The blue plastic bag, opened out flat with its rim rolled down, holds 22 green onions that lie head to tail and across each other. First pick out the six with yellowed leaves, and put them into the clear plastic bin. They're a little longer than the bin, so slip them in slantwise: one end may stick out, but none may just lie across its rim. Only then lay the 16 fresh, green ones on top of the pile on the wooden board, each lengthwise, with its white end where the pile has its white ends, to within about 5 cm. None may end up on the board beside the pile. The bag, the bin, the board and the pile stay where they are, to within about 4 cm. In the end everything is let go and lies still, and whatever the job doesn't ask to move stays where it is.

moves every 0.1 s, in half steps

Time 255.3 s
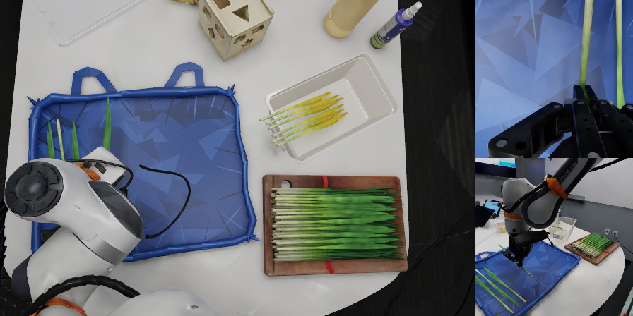C577 R454692258499600501400499500006e523560187

R697380450496560498495
R697386447496562498495
R696390446496562498495
R696404446496564498495
R694416447497566500495
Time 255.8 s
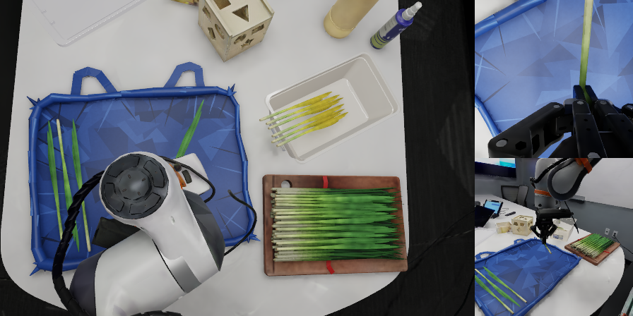C577 R488674257500600500408500538006e537546169

R694438447497568500495
R694456447497570500495
R691478447499570501495
R690496448497570503495
R684518451497570503495
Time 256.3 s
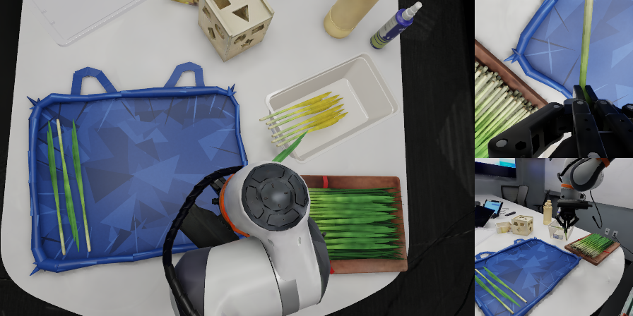C577 R525669254501600499433501574006e546541155

R678534456500570503495
R671550463503568503495
R665562469503566503495
R664570473501564501495
R665576477501564501495
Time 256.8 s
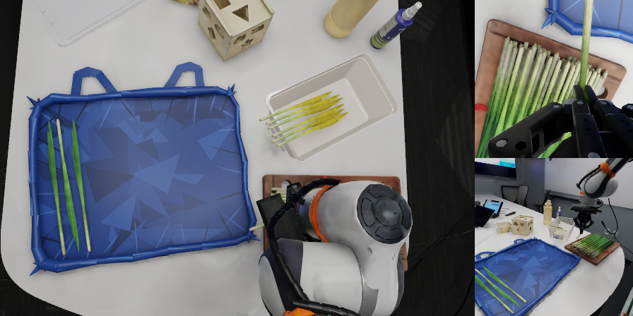C577 R558678249500600499471500596006e551542156

R646584484500558500495
R628590487500550500495
R581594490500534500495
R544594497501522501495
R514578500501512501495
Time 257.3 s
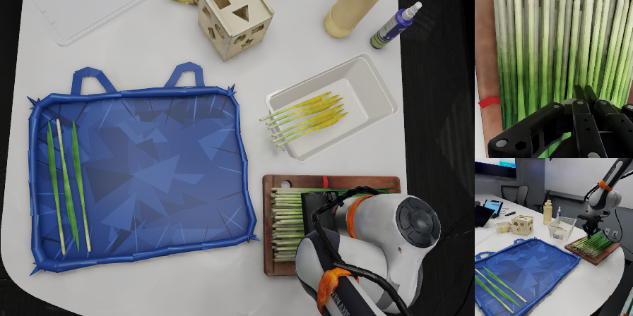C577 R579694246500600500496500600006e555545168

R501562504500506503495
R497536506
R496516507
R494504508
R493498507
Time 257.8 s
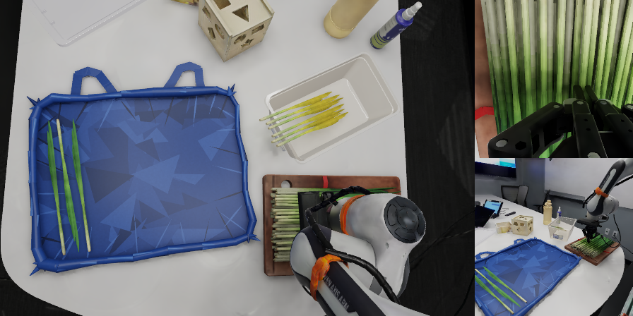C577 R580701246500600499498501600006e556548175

R493498504
R491498503
R493498501
hold
hold
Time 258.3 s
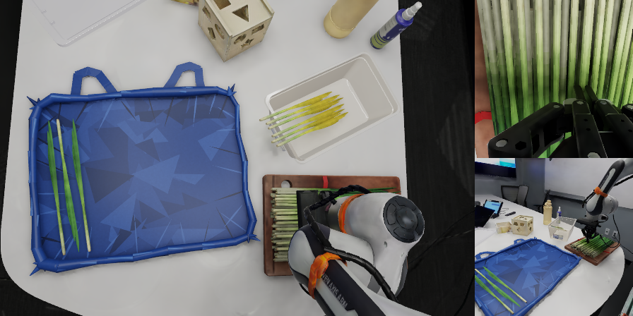C577 R578701247499600499499501600006e556548175

R503498497
R503498497
hold
hold
hold
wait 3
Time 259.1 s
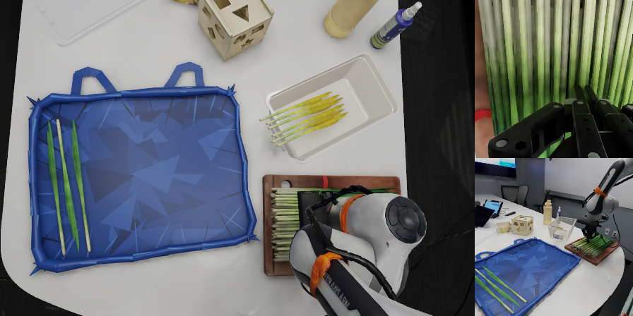C577 R579701247499600499498501600006e556548175

R499498499501500499515
R499498499501500499515
R500488497500500500514
R499476496500500500512
R487456495500498500500
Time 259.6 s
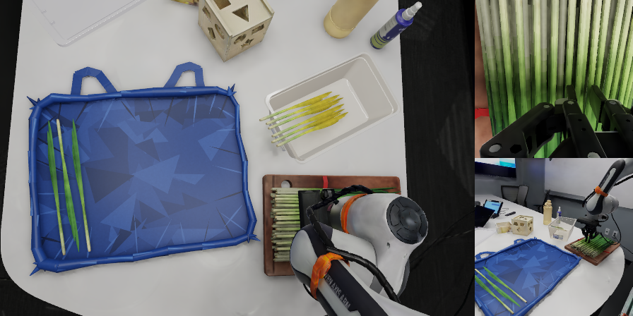C577 R579699248499600501498499600021e556547174

R478438494497494500500
R441444490497480500500
R411456490496470498500
R369474489496456498500
R343490488494446500500
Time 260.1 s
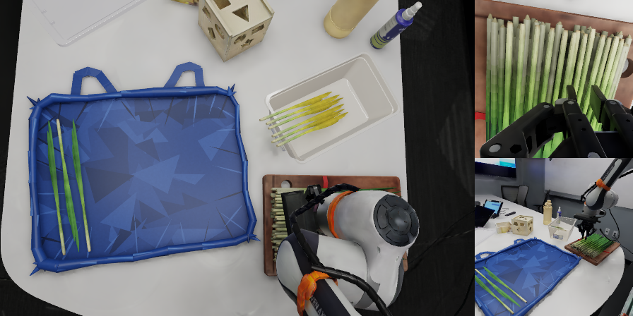C577 R565692250499600503483497598021e552544167

R331496489493440498500
R329500490494436497500
R329500493494436497500
R332500496494434497500
R333502500496434496500
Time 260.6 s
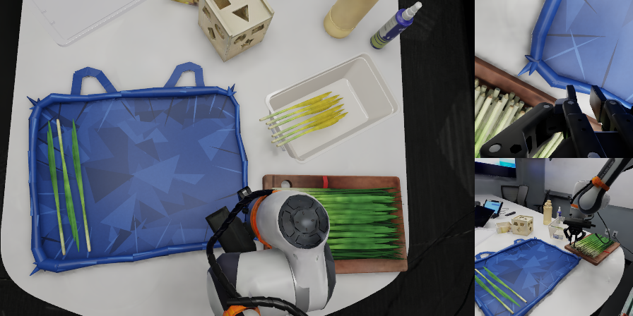C577 R531691249498600502446497584021e545544166

R334504507496434496500
R333510511494434497500
R331516516493434496500
R330522517493434496500
R327526520495436494500
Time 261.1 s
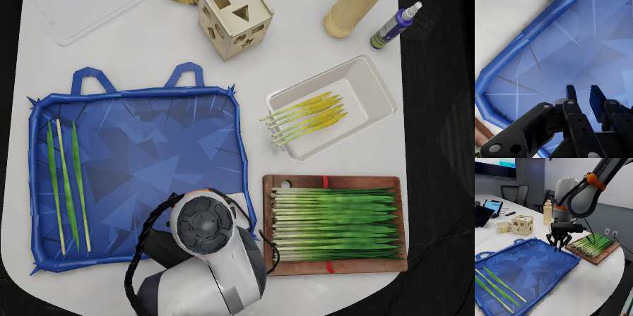C577 R498690249497600503416496555021e538546170

R325530521495436494500
R325532521493436493500
R324536523493434493500
R324538525495434494500
R324540525495436494500
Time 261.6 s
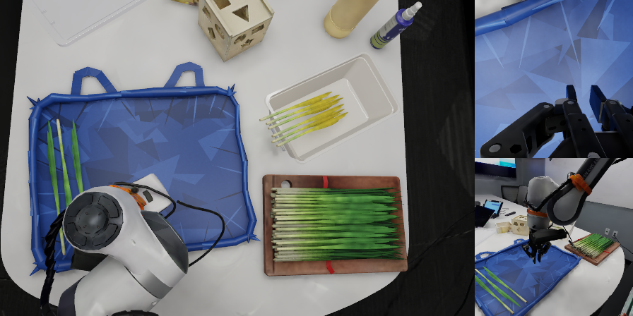C577 R465692250497600502401497516021e529553180

R325542527495436494500
R341546526496442493500
R355552526496448493500
R396574523497462491500
R428594523497472491500
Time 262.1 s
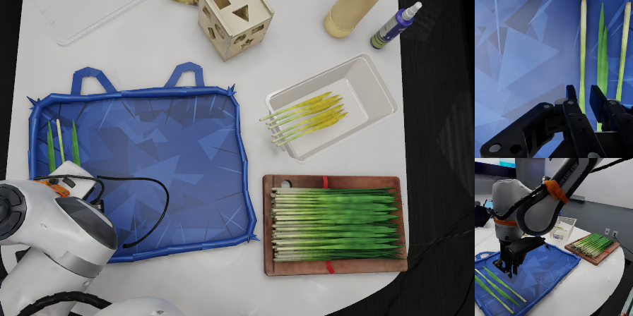C577 R437697251496600501401496483021e518565190

R464598520497484491500
R488592519497492491500
R499566520499496493500
R502544520502496493500
R501526518503498494500
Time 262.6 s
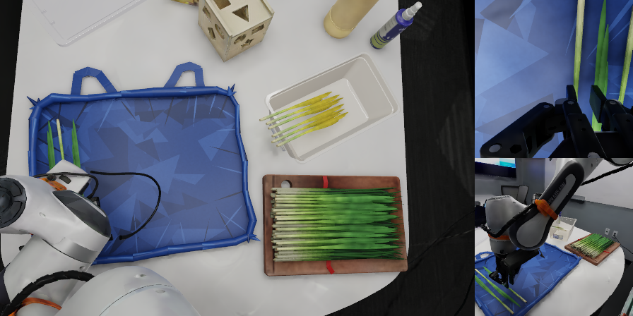C577 R434707251497600498402497479021e513573196

R502520517503498494500
R504518513503498494500
R505520511503498494500
R505520509502498493500
R503516506
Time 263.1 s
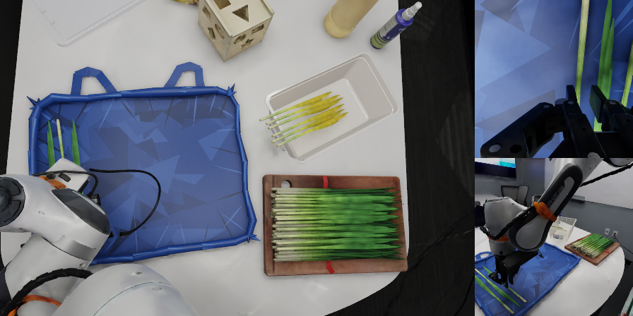C577 R434709253499600499403499477021e512574196

R501510504
hold
R503498500
R504494499
R503494497
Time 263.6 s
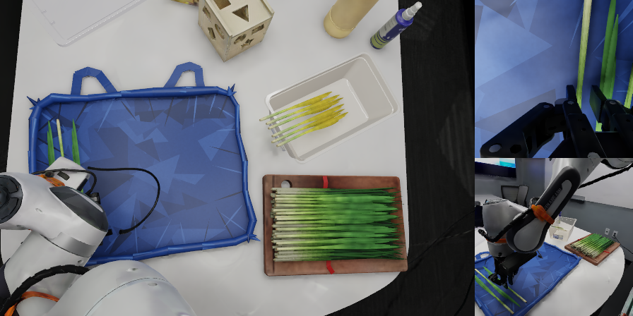C577 R434710254500600499403500477021e511576197

R503496497
R502496496
R502496496
R502496496
R502496496
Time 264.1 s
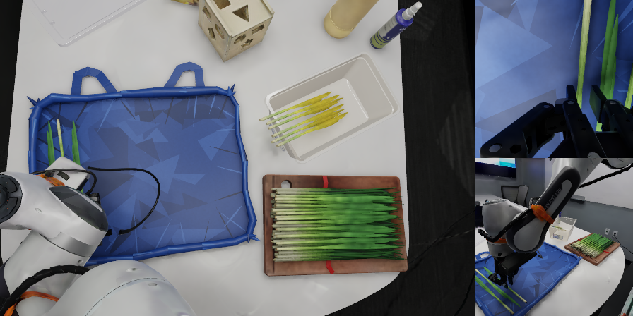C577 R434710254500600499403500478021e511576197

R502496496
R502496496
R503496497
R503496497
R503498497
R503500497
R502500496
R502500496
R500506497
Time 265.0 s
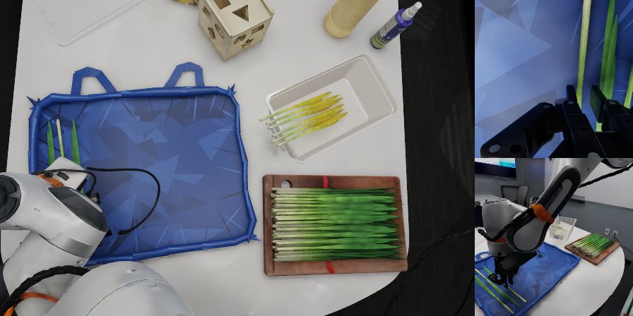C577 R434710254501600499403500478021e511575196

R499512499
R497516500
R496522501
R494522503
R494524503
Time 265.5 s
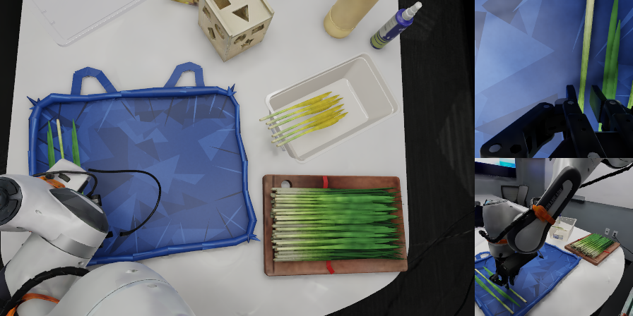C577 R435711253501600499403501478021e511575197

R493528504
R493528504
R493528507
R491524508
R490520510
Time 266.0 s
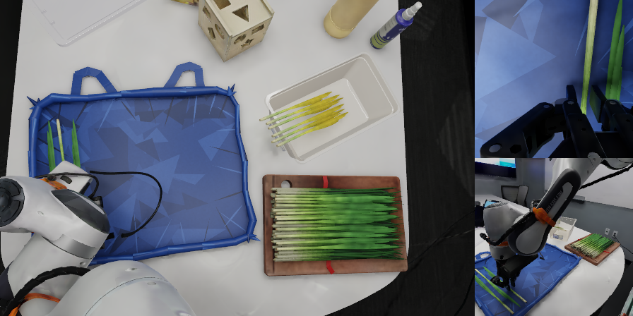C577 R435713252502600498403502477021e511576197

R488518511
R488516511503500506500
R490516512
R493514510
R494508508
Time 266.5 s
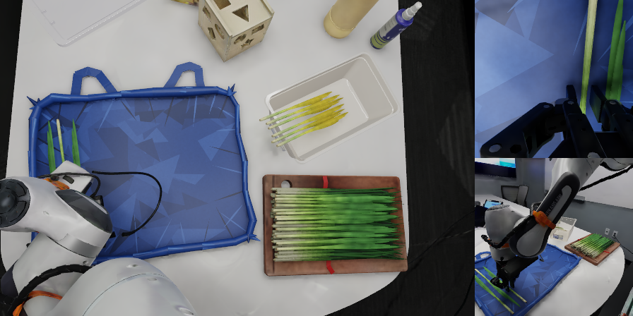C577 R435714253500600499402500478021e511577198

R500500500
R500500500
hold
hold
R501500499500500500480
R501500499500500500480
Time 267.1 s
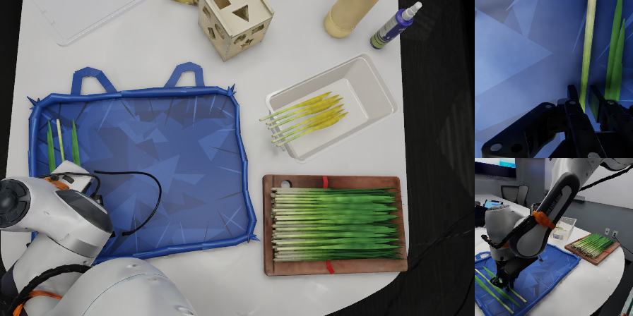C577 R434714253500600499403500478013e511577197

R501500499500500500482
R501500499499500499493
R501500499499500499494
R501500499499500499495
R503488500
R503476500
R507444499499502499495
R511414498499504499495
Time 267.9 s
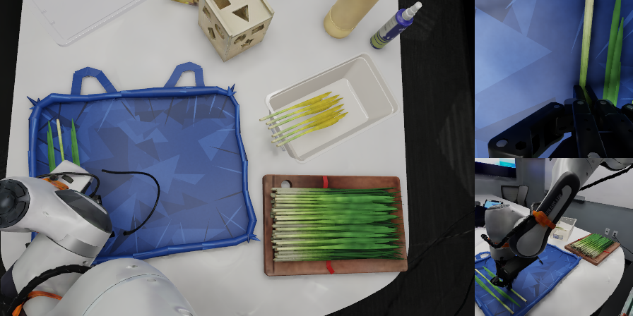C577 R434713253499600500402499478006e511576197

R544384494499520499495
R578364487496536498495
R624364477496554498495
R657370468496566498495
R678380462497574497495
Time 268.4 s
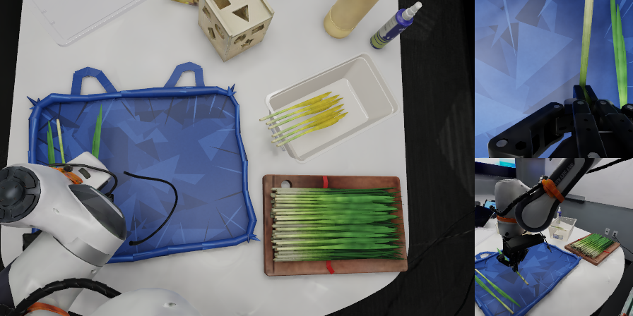C577 R447694256498600500400498504006e520562188

R685388455496576496495
R686394452497578497495
R681400451497580497495
R678408451499582499495
R677416452497582500495
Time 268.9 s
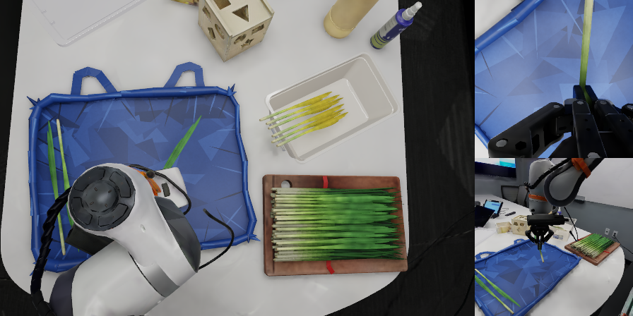C577 R479678254500600501414499552006e534548171

R677430452497584500495
R677442452497584500495
R677462455497584500495
R675476456499582501495
R675494456499574501495
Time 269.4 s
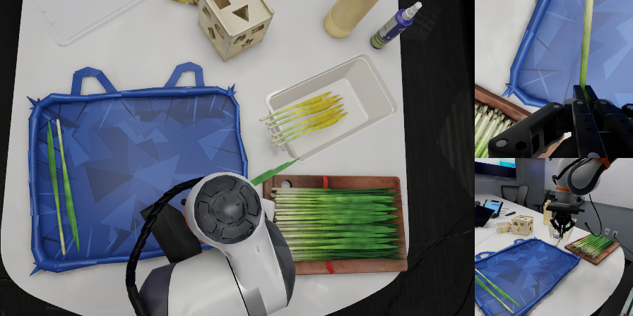C577 R513672251501600500452500588006e544542156

R675506459499566501495
R675518465500556503495
R674528472503548503495
R673536475504540502495
R673542477504534502495
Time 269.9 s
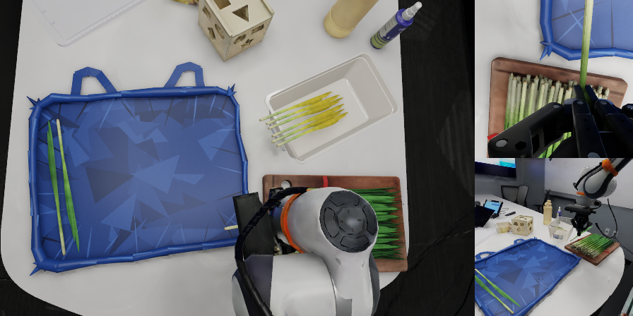C577 R547677246500600499486501599006e550541152

R670546480503524500495
R672554484501516499495
R650566491501510499495
R629576494501506499495
R582584500
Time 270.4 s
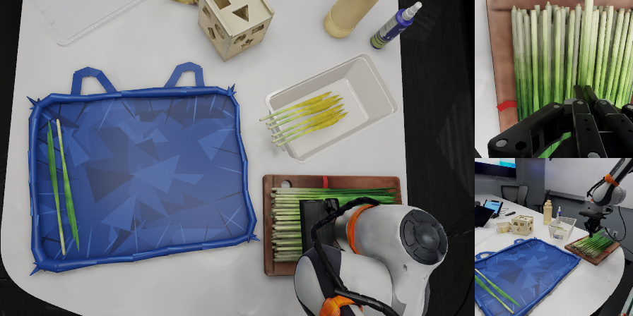C577 R577688242500600500499500600006e554542159

R547586506
R518572510
R507558513
R504534516
R501514518
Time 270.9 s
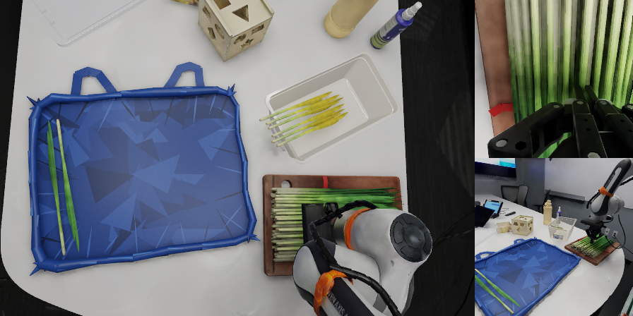C577 R581700240501600499499501600006e556546171

R497502520
R495496518
R494494517
R492496515
R495496513
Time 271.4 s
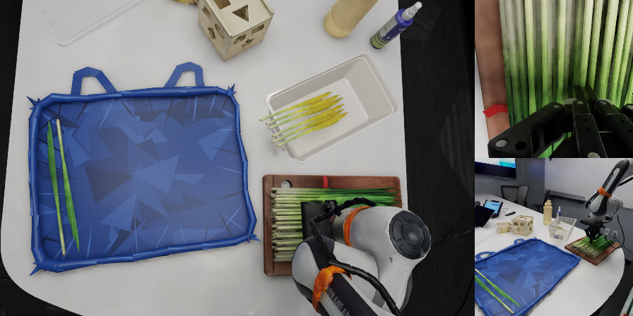C577 R580700242500600500498500600006e556546172

R498498507
hold
R504502499
R503502497
hold
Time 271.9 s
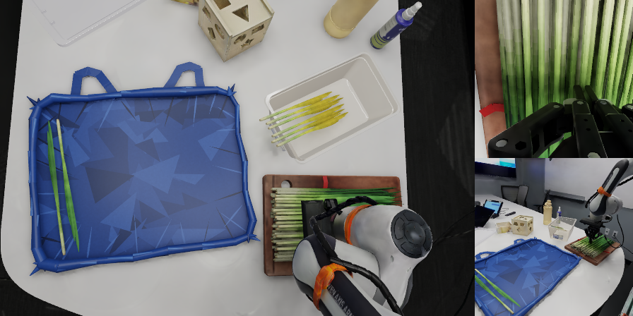C577 R581700243500600500497500600006e556546172

hold
hold
hold
R500498500500502500514
R500498500500502500513
R500488500500502500512
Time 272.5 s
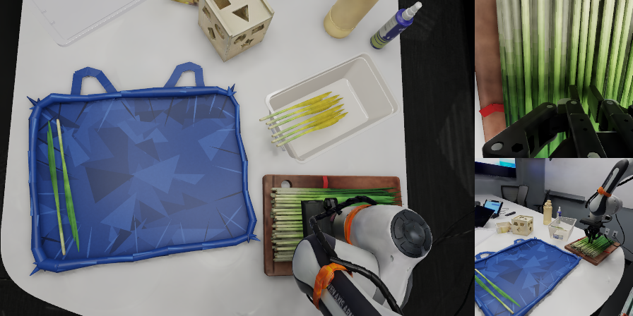C577 R581700243500600500497500600018e556546172

R499476499
R487454501499498501500
R476434501497494500500
R440438507499484499500
R408448513499474499500
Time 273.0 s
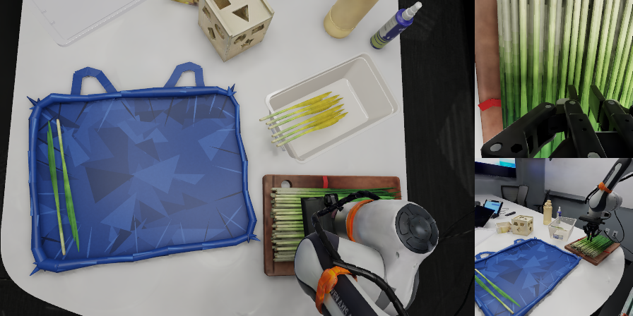C577 R577694246499600500492500600018e555545169

R364468518500462497500
R337482522499454496500
R322490524499448496500
R321494528497446494500
R325494532497446494500
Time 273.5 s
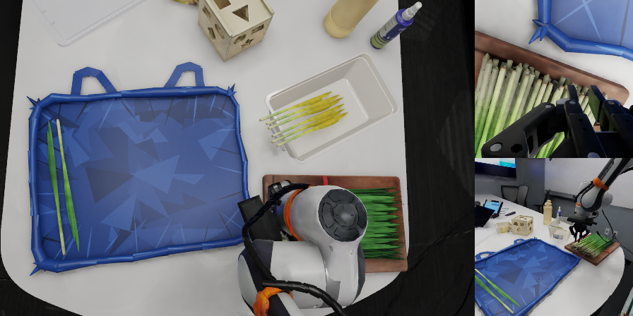C577 R546691251499600502461498592018e548544167

R329498537497446494500
R332504540497446494500
R332508543497444494500
R333512544499442493500
R333514547499440493500
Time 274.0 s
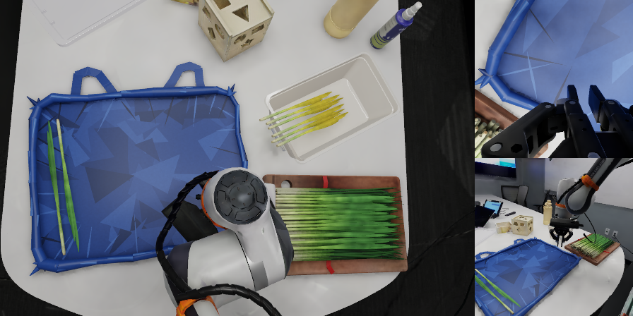C577 R512690258500600503432498573018e540548173

R333518550499440493500
R331520551499440493500
R330522552499440493500
R330524552500440494500
R330526555500440494500
